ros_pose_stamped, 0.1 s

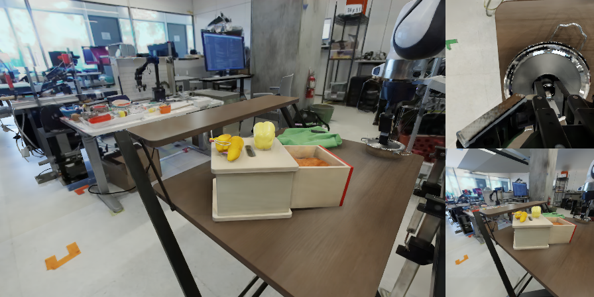R 482 -196 47, 0 0 -100, 0 100 0, 17. Camera 365 560 283, 68 -62 -39, -68 -73 -3
pose: {position: {x: 0.4815, y: -0.1960, z: 0.0475}, orientation: {x: 0.002, y: 1.000, z: 0.000, w: 0.000}}
gripper: {position: 0.0174}

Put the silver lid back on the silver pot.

pose: {position: {x: 0.4795, y: -0.1951, z: 0.0495}, orientation: {x: 0.003, y: 1.000, z: 0.000, w: 0.000}}
gripper: {position: 0.0043}
